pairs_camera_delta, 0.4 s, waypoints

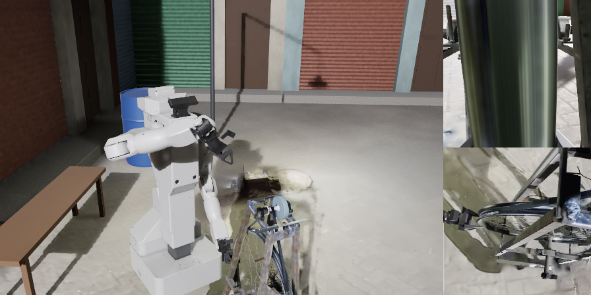R 19 56 1821, 49 69 54, 49 30 -82, 90. L 81 666 2272, 34 20 -92, -94 13 -32, 42. Base. Head 0 41. Camera 1840, 0 -94 -34

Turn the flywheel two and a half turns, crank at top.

R: grip=+1 | L: position x=+0 y=-24 z=-7 rotation rx=+9.4 ry=-3.4 rz=+4.2 grip=-9 | base forward=+0 left=+0 turn_left=+0.0
